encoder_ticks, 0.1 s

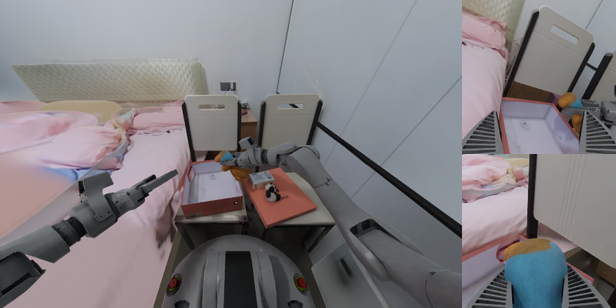R joints -30 -26 -22 -114 20 -55 30, 603 51 207, 52 71 -47, 81 -59 0, 73. L joints 108 17 -49 -151 -72 36 -14, 398 285 293, 90 -36 -24, -23 -87 43, 119. Base. Camera 44 24 653, 81 0 -59, 0 -100 0
1709,1751,1793,749,2280,1419,2392,73,3280,2246,1487,333,1232,2453,1883,119,0,0,2048

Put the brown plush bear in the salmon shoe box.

1791,1780,1716,848,2267,1466,2434,40,3217,2312,1470,360,1132,2513,1969,119,0,0,2048
